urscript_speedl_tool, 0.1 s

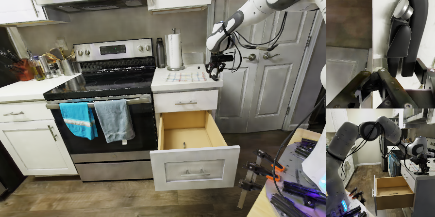R 338 312 1112, 0 97 24, -100 0 0, 44. Camera 326, -3 44 90, 100 7 0

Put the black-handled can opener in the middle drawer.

speedl(in_tool([0.017, 0.016, -0.106, 0.00, 0.00, 0.00]), a=5)
rq_move(243)
